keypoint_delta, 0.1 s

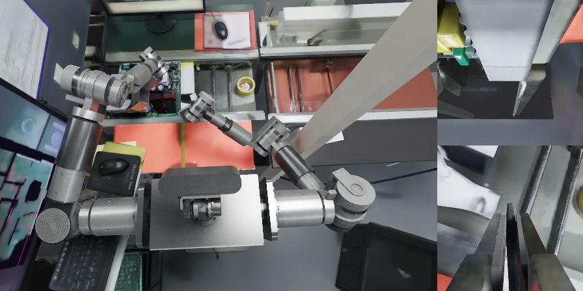R -97 1036 522, 1 81 59, 90 -27 35, 6. L -423 1028 533, -68 74 -2, 4 1 -100, 79. Camera 1248, -1 96 29, 100 1 0

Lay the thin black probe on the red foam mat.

R526534466491519463481527461 L500500500500501495499501504
